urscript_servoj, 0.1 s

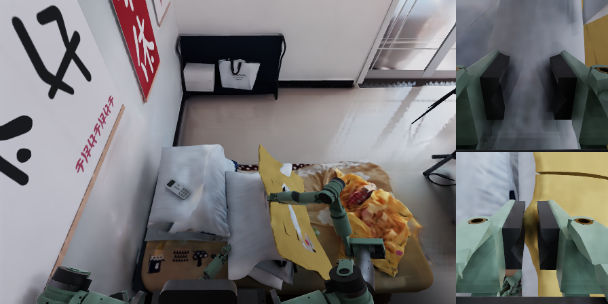R joints 132 -57 -85 -110 65 106 53, 493 -278 560, 43 46 -78, -2 -86 -51, 8. L joints 75 103 144 59 107 -32 -38, 363 -79 266, 78 -62 -10, 13 0 99, 23. Camera -109 -61 1609, 65 0 -76, 0 -100 0
servoj([2.3062, -0.9878, -1.4853, -1.9269, 1.1417, 1.8472, 0.9182]) # right
rq_move(227) # right
servoj([1.3147, 1.7984, 2.5135, 1.0321, 1.8678, -0.5580, -0.6575]) # left
rq_move(177) # left

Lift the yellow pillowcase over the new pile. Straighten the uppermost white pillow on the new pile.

servoj([2.2949, -0.9917, -1.5017, -1.9283, 1.1167, 1.8366, 0.9137]) # right
rq_move(255) # right
servoj([1.2918, 1.7970, 2.5154, 1.0511, 1.9012, -0.5371, -0.6077]) # left
rq_move(255) # left
